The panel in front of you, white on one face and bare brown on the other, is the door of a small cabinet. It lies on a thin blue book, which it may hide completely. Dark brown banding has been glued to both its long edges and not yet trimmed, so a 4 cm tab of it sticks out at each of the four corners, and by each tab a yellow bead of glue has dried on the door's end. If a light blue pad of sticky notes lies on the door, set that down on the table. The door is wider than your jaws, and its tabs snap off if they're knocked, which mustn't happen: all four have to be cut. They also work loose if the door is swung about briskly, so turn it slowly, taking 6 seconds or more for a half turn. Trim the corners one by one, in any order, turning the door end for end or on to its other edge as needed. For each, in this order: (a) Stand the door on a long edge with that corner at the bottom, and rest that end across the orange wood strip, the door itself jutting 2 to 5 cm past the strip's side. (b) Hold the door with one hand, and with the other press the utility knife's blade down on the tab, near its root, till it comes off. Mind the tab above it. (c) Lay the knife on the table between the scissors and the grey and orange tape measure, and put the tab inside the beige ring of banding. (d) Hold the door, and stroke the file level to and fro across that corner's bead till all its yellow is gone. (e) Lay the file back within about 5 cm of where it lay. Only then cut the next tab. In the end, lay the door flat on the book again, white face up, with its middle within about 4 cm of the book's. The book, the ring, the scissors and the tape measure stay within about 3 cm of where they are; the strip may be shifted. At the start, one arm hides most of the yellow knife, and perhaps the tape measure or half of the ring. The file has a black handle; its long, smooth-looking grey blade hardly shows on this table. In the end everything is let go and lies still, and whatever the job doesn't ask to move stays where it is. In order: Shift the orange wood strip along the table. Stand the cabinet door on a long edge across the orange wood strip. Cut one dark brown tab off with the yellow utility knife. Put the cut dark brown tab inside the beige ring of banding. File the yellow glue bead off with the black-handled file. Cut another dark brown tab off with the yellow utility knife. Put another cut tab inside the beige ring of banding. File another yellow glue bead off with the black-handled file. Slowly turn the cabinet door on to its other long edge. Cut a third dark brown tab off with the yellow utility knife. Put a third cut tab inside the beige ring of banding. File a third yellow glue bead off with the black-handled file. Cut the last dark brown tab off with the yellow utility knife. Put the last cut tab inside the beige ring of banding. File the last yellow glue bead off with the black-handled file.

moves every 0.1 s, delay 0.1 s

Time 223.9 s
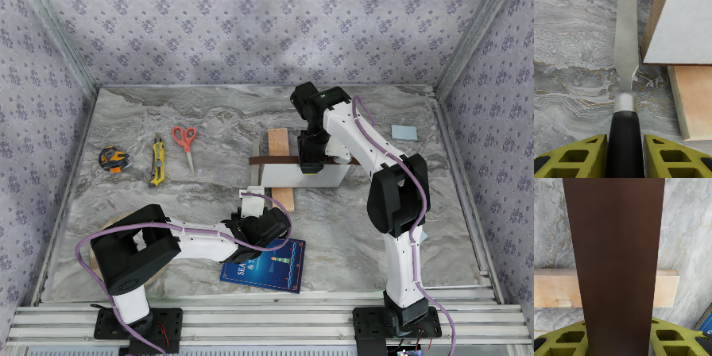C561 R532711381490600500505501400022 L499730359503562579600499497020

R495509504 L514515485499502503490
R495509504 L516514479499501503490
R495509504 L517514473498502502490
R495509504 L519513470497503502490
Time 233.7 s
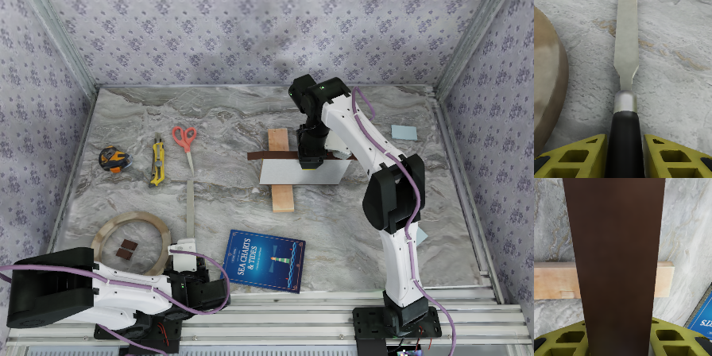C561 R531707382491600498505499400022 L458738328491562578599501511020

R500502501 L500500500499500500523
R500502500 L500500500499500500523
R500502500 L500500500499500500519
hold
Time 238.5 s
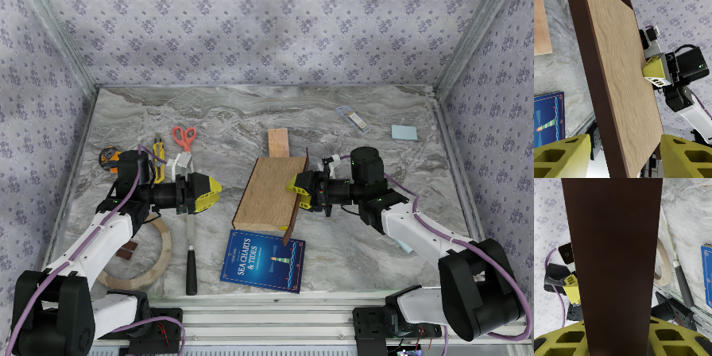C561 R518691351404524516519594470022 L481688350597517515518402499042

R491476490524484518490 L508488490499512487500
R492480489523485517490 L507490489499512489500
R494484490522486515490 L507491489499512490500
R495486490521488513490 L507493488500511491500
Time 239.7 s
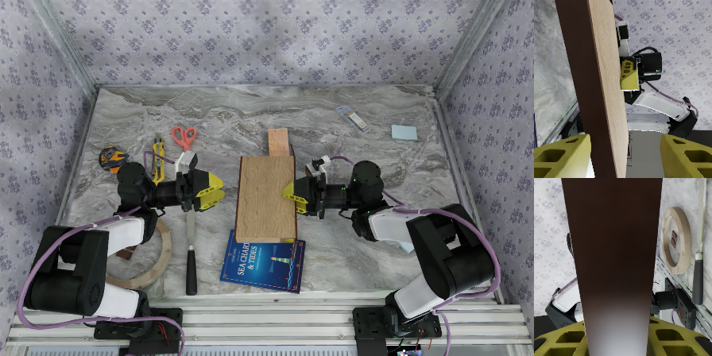C561 R515692348400505504505599488022 L482688351599501510501400501042

R499490496511496504490 L505506485500509499500
R499491497510497504490 L505503484500509499500
R499490498509498504490 L504503485500509500500
R500490499508499503490 L504505485499508500500
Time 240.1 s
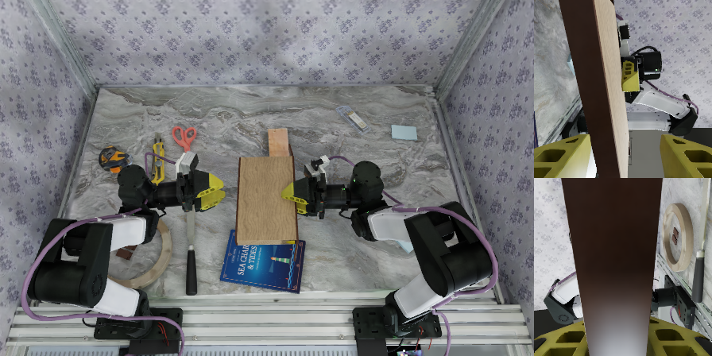C561 R515692347400504501504600491022 L483688351600500510500400500042

R500491500507500503490 L504505485499508500500
R500494500505500502490 L504504487499507500500
R500496501503501501490 L502503491499505500500
L501501496
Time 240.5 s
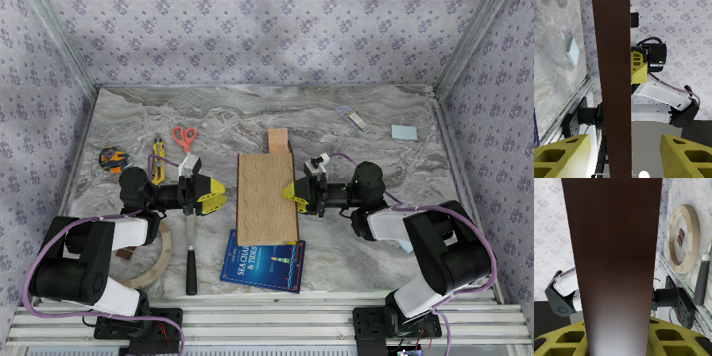C561 R515690347400501500501600498022 L484689348600500503500400500042

hold
hold
hold
hold
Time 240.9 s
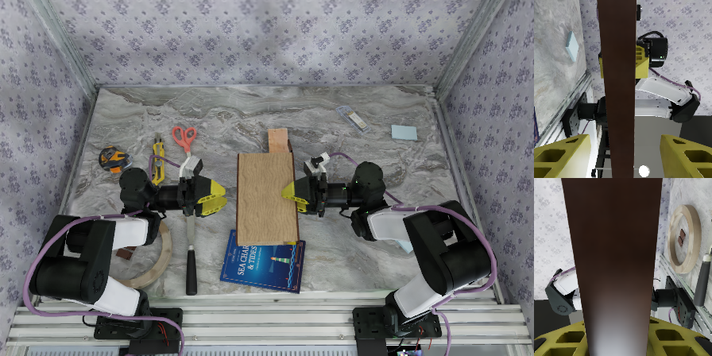C561 R515690347400501500501600498022 L484689347600500502500400500042

L502501501499500500518
L503501501499499500518
L508502501499499500509
L511502502
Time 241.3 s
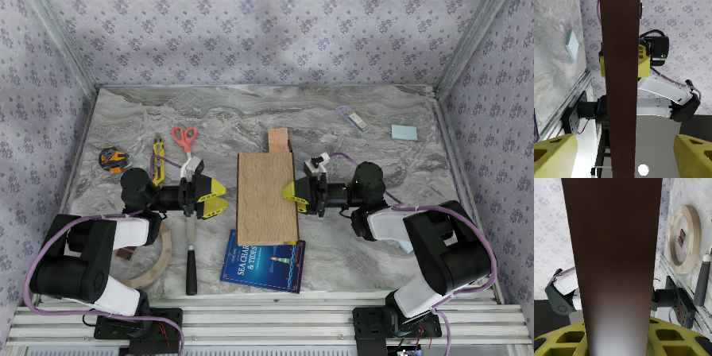C561 R515690347400501500501600498022 L485690346600500500500400501060

L516503503498498500500
L518503507498496500500
L519502510499495500500
L518500513499494501500
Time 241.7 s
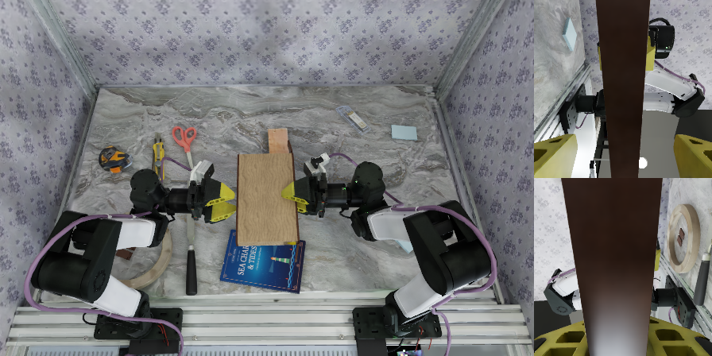C561 R515690347400501500501600497022 L490691344600500496500400503060

L515499515500493500500
L513497516502493500500
L511497516503493500500
L510494515503494500500
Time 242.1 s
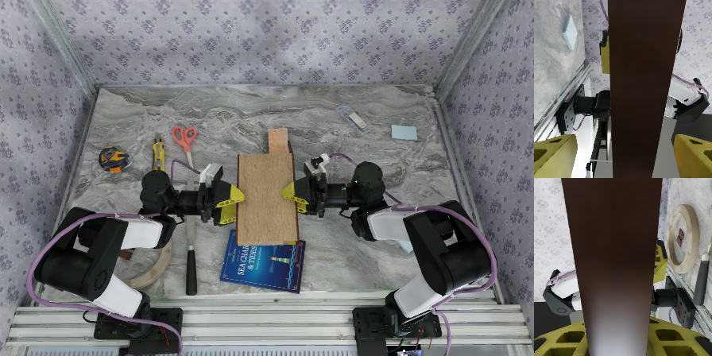C561 R515690347400501500501600497022 L495692343600500496501400506060

L510494515504494500500
L507495515503494500500
L507496514503494500500
L507497514503494500500
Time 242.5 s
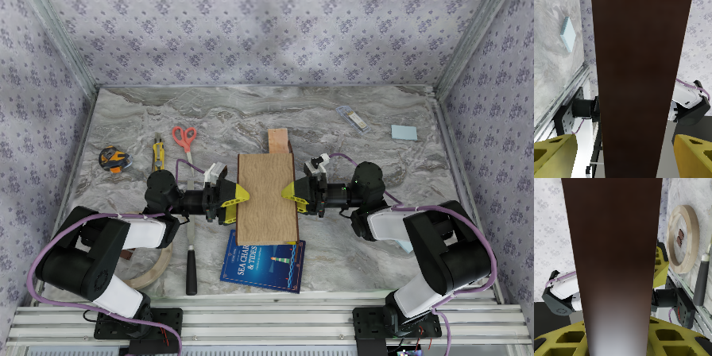C561 R515690347400501500501600497022 L497692344600500497501400505060

L506496514503495500500
L504495514503495500500
L502495514504495500500
L502495513503495500500
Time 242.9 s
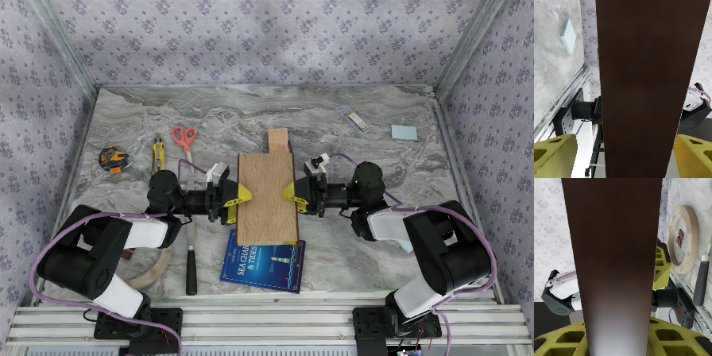C561 R515690347400501500501600497022 L498692344600500498501400506060

L502495513503496500500
L502495512503496500500
L501496510503496500500
L500499506502497500500
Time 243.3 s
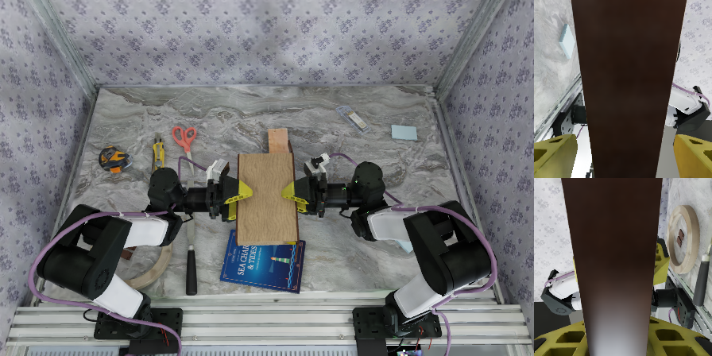C561 R515690347400501500501600497022 L499691346600500500500400504060

L500500503
hold
hold
hold
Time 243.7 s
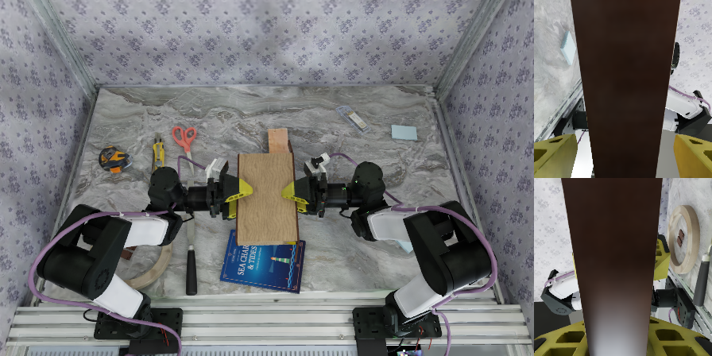C561 R515690347400501500501600497022 L499691347600501502500400503060

L500499500500501500460
L500499500500501500460
L500500500500501500460
L500500499500501500478
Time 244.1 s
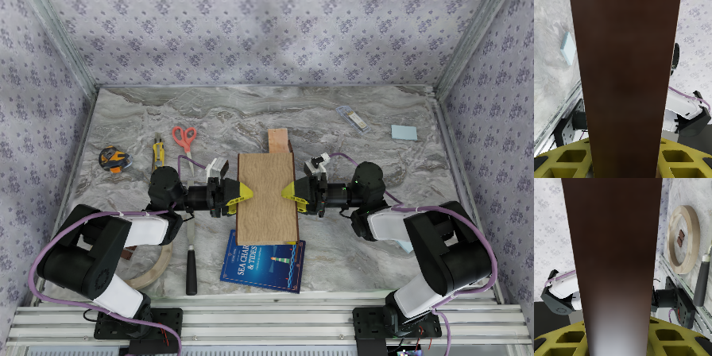C561 R515690347400501500501600498022 L499691348600501502500400503022

L500500499500500500478
L500500499500501500478
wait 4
R500500500500499500539
R500500500500499500539
R500501500499499500529
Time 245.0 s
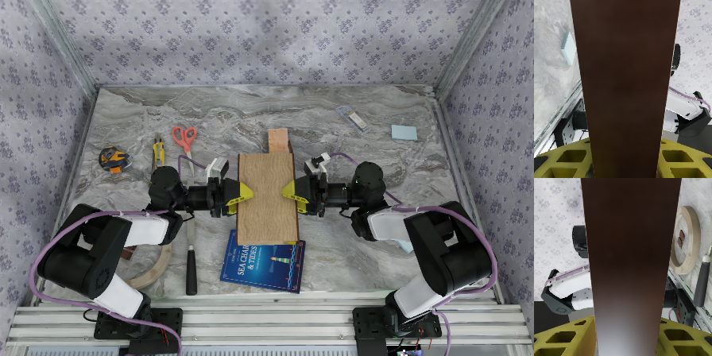C561 R515689347400501501501600499044 L499692348600502502501400505022

R499505500497500499500 L499492499504500498490
R499506501497500499500 L499491499505500498490
R499506501497500499500 L499491499505500498490
R500505501497500499500 L500491499505500498490
R504505501497500499500 L500492499504500498490
R508505501497500499500 L500492499504500498490
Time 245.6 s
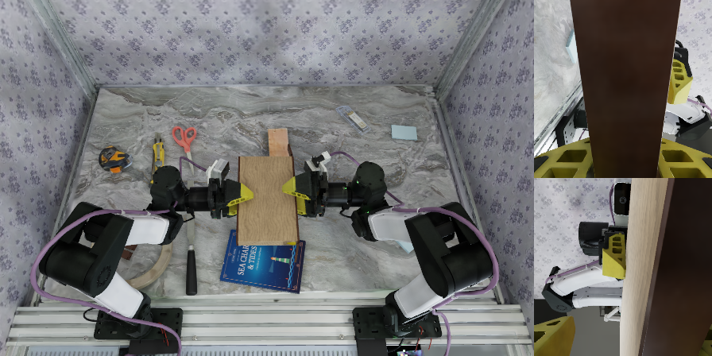C561 R515689347400500501500600500060 L499693348600502502502400507022

R519505501497500499500 L499492499504500499490
R529505499497499499500 L499494499
R534505496497498499500 L500495499
R533504490498496499500 L500497499
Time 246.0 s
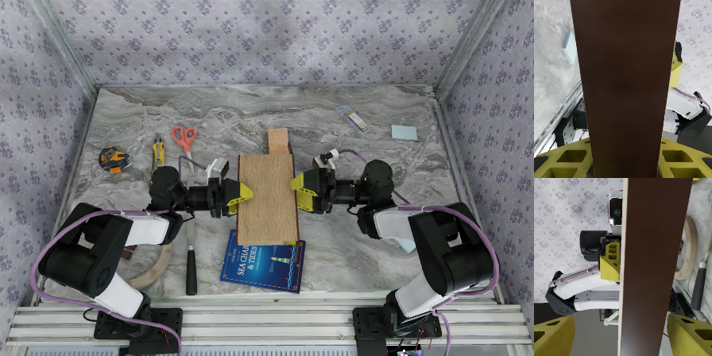C561 R523689350400501505501600500060 L499691348600501502501400504022

R523503487500494498500
R515503486500494497500 L500501499
R509505486500494497500 L501501498501501502490
R506506490499494496500 L501502498502502503490
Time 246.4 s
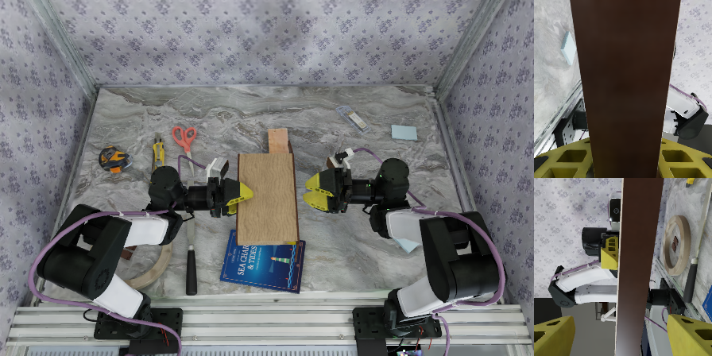C561 R529688348400502502502600504060 L499691347600501502501400502022

R505507494499495496500 L502503498502503505490
R505505495499495496500 L502503498502505506490
R505506492499496497500 L503503497503506506490
R506507490498496497500 L503503495503507507490
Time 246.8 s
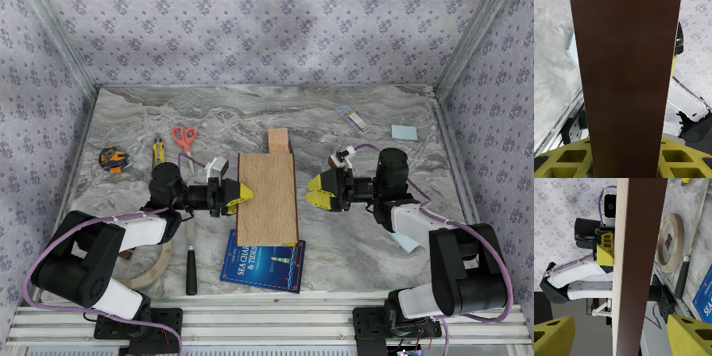C561 R530689349400506501506599509060 L499691347600504501504400498022

R506507489498496497500 L503505493503508507490
R506504490499495497500 L504506492502509508490
R506503488499495498500 L504506490502510508490
R505505487497495498500 L504506488502510508490
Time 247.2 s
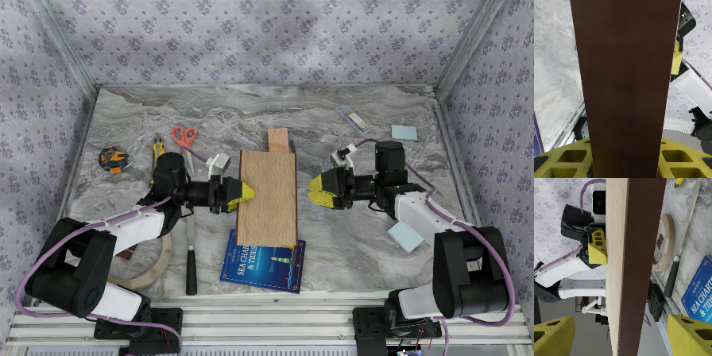C561 R531689350401510499510598515060 L499691348599511499511401492022

R506510485494496498500 L504505486502511508490
R506509487494496498500 L503505485502511507490
R507506488496497497500 L503504485502511507490
R507505489497497497500 L503504484502511508490
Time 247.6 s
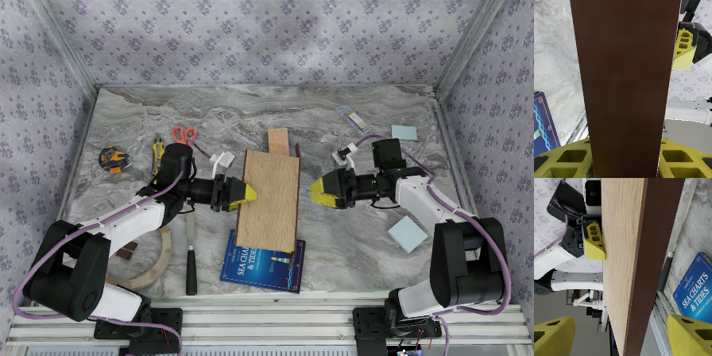C561 R532690348401514496513597519060 L500692347598519494518403484022

R508505488498497496500 L503504484502512509490
R509505488499496495500 L503504484502512509490
R511504487502495492500 L502506482501512510490
R513503486504494490500 L502511481499513511490
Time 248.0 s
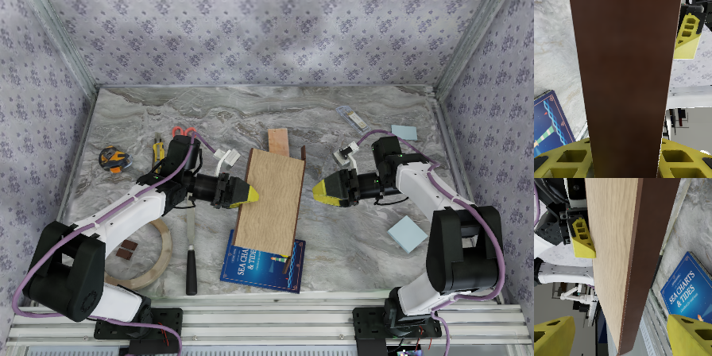C561 R534691348402521494518594529060 L501690346595530489526408471022

R516503484506493488500 L502513480498513512490
R517505484507492486500 L503514480498513513490
R518506483508491485500 L502514479498513513490
R519505483508491484500 L502513479498514513490
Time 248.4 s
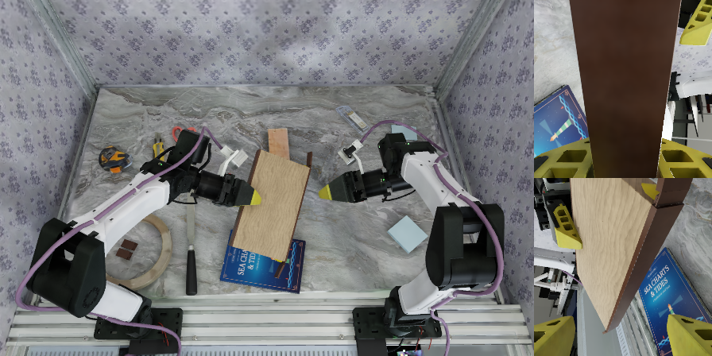C561 R539692347407536493529584547060 L502691344589543485534415459022

R519504482509491484500 L502512479497514513490
R520501482510491484500 L502512479497513514490
R520499481512491484500 L501512478497513514490
R520497481513491484500 L501511477497513514490
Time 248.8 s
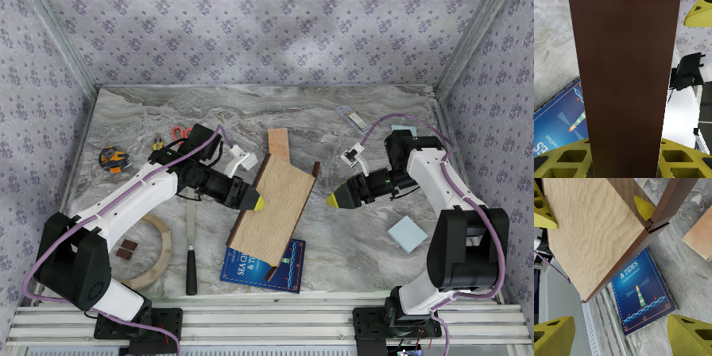C561 R544695346414551493537571560060 L503692342582554482539424448022

R520497481512491484500 L501511478496513514490
R519498482512491484500 L500511478496512515490
R520499482512491485500 L500512478496512515490
R520500482512491484500 L499512478496511516490
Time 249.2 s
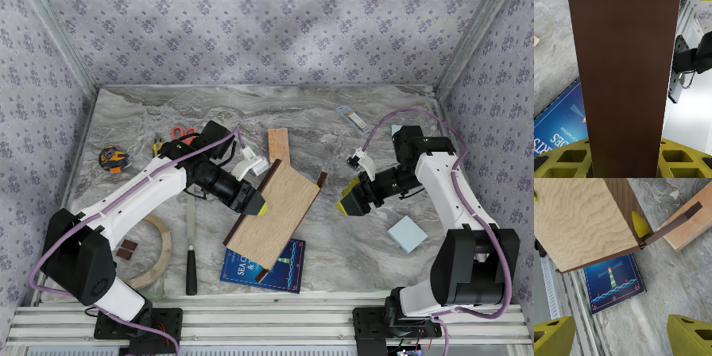C561 R550695345424565498541550577060 L505693340572566480541435436022

R520500482512491484500 L499513478496511516490
R520501482512491484500 L498514478497511516490
R520503483512491484500 L498515479497511517490
R520505483512491484500 L497516479497510517490
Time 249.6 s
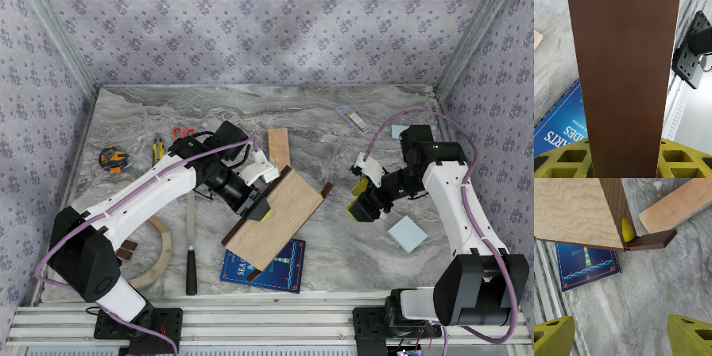C561 R556694344436577507540526588060 L506693338562576480542447426022

R519507484511491485500 L497517480497510518490
R518509484509492485500 L496518479498510518490
R515509485506494488500 L495519480498510519490
R511509487503495491500 L494520480498509519490
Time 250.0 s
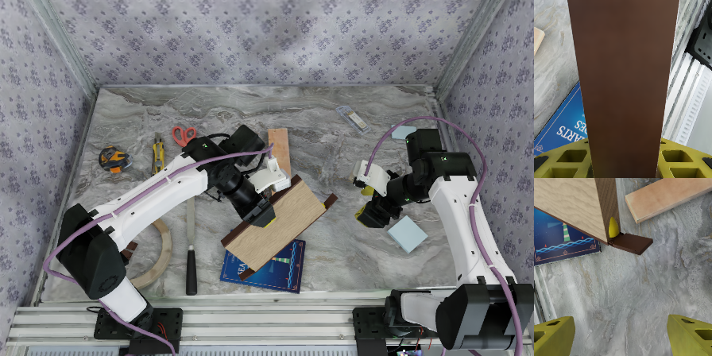C561 R562694342449584517535502594060 L508695335549585483539461417022

R507509487499497495500 L493520481499509520490
R504509488496498498500 L492520482499509520490
R502508488495499499500 L492520482500509521490
R501507488495500500500 L491520483500509521490
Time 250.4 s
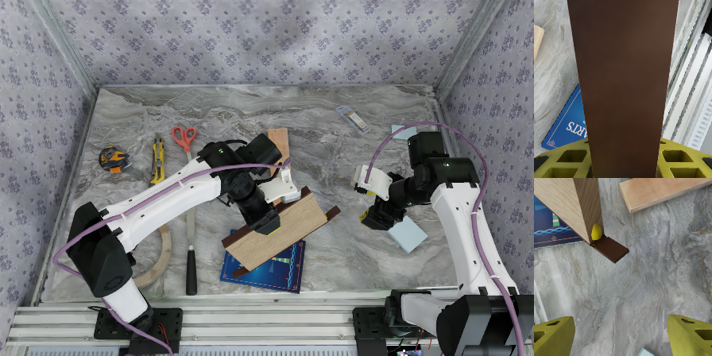C561 R563694342453586519532496595060 L509697333537592487535473410022

R500507488494500500500 L490521483501509522490
R500507487494500501500 L489521484501509522490
R500505489495500501500 L488521484502508523490
R500503491496500501500 L486521485502508523490
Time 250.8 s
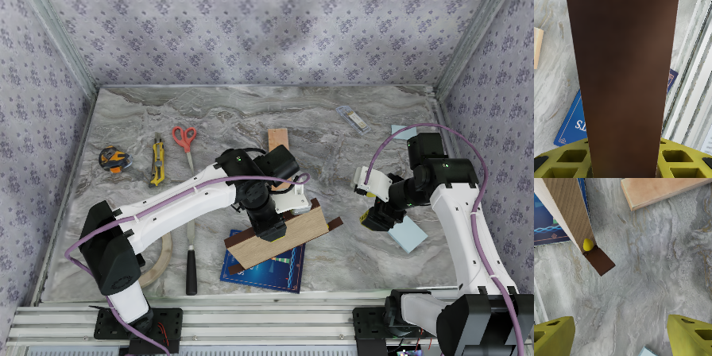C561 R564695342453586518532497595060 L511700331527596492529483406022

R499501493497500501500 L484518487500505520490
R499500494 L483518488500505520490
R499500495 L483517489501505521490
R499500497 L484518488501505521490
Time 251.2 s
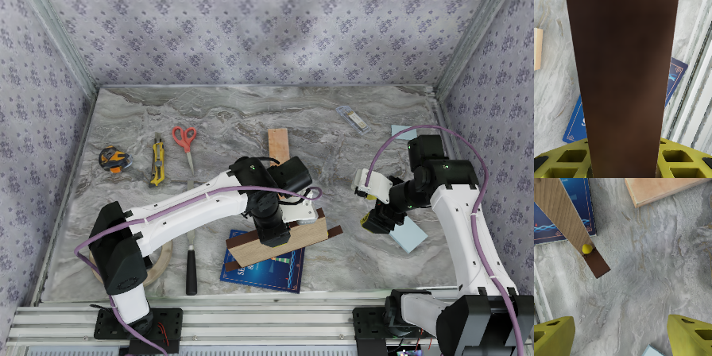C561 R564696340453587516532499595060 L512702329518598498523494403022

R499500498 L483518488500505521490
L481516490499503519490
L480514492499502518490
R498499501 L480513492498501516490
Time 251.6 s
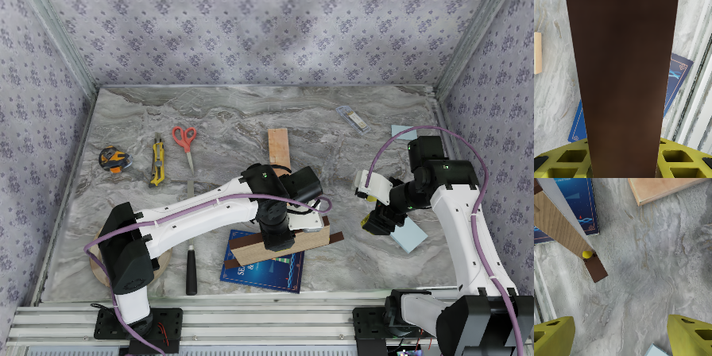C561 R564696339453587516532500595060 L513703328513599502519499402022

R498499501 L480512492497501515490
R498499501 L480513491496500515490
L480513491495500515490
L480512491495500515490
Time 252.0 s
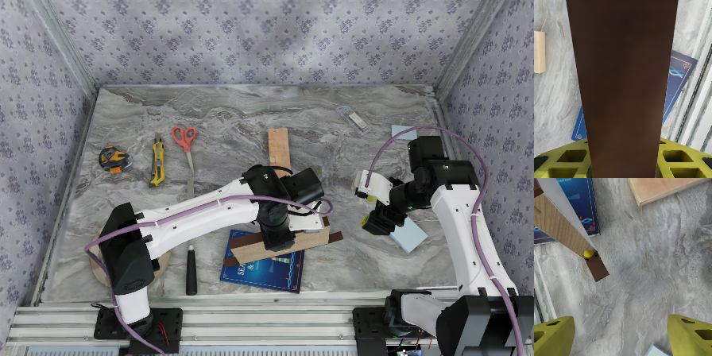C561 R564696339453587516532500595060 L513703328512599503519500402022

L481511491495500513490
L482507492496500511490
L484502493497500508490
L488501494498499506490
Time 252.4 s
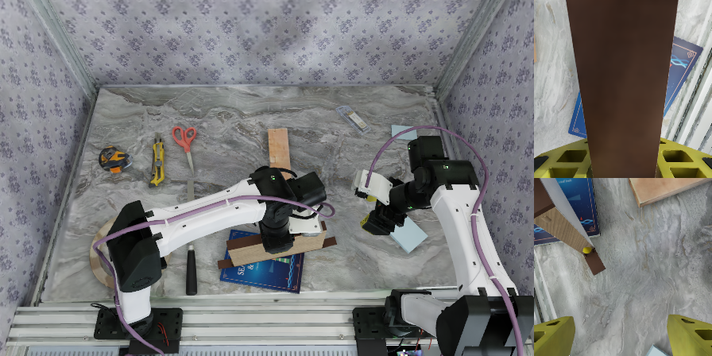C561 R564696339452586516532501595060 L511706327504600501518500402022

L491500495498499504490
L495500497499499503490
L497500499
hold
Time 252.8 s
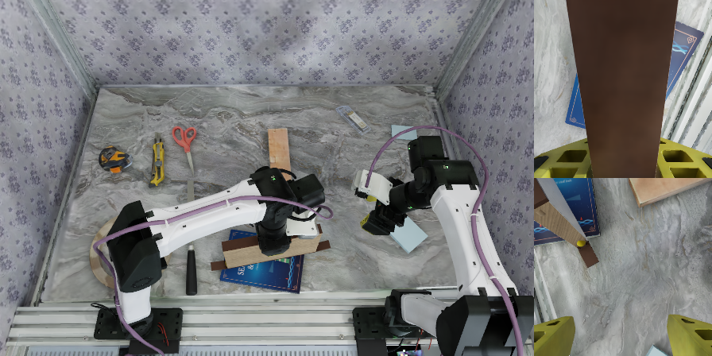C561 R564696339452586516532501595060 L509706326500600499518499402022

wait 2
L500502500
L500502500
L500504500
L500505500
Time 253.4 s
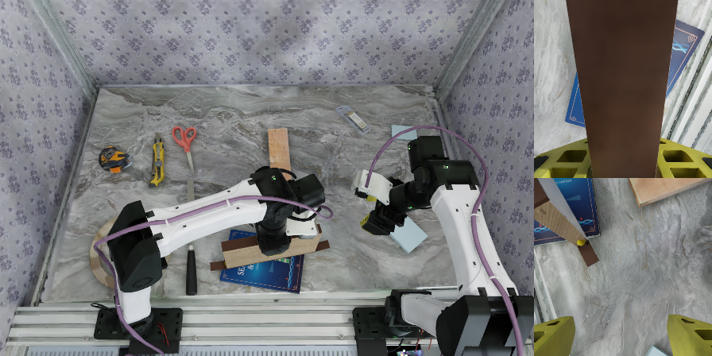C561 R564696339452586516532501595060 L509706326499600499519499402022

L500508500
L500511500
L500514500
L500516500
L501514501
L502514501
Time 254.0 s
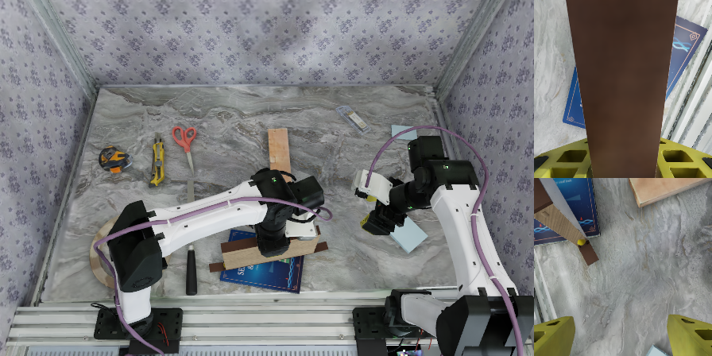C561 R564696339452586516532501595060 L508708326498600499519499402022

L502514502
L501514501
L501513501
L501512501
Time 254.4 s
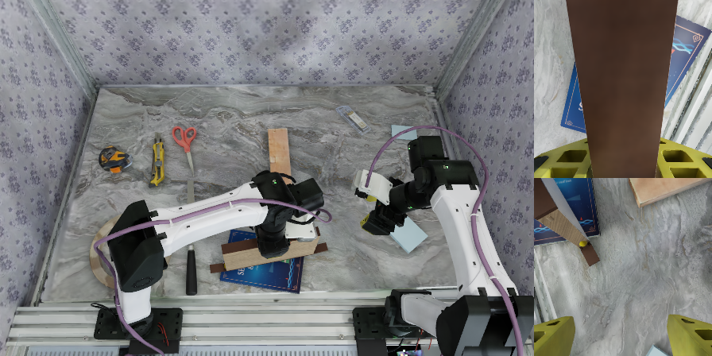C561 R564696339452586516532501595060 L508710326499600499519499402022

L501511501
L501509501
L501508501
L501507501
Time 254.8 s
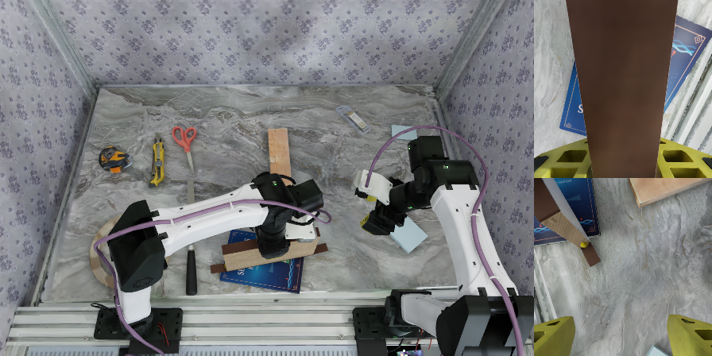C561 R564696339452586516532501595060 L508711326499600499519499402022

L501508501
L500506501
L500504501
hold
